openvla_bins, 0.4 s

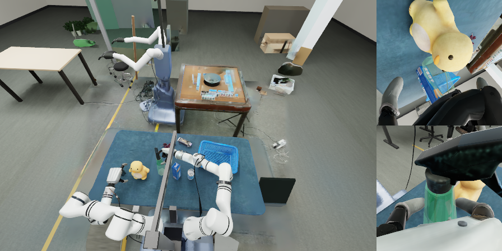R -213 265 1146, -68 73 3, -63 -61 49, 47, tips 0 92 126, -13 128 154, -14 80 84, -31 80 76, -48 86 70. L -451 343 1112, 58 7 81, -12 -98 17, 101, tips 20 63 143, 30 158 144, 27 79 93, 41 82 81, 57 89 63. Camera 1304, 2 -64 -77

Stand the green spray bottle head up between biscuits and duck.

124 146 136 128 121 121 0 128 128 128 128 128 128 128 128 128 128 128 128 128 128 128 128 128 128 128 128 128 255 128 128 128 128 128 128 128 128 128 128 128 128 128 128 128
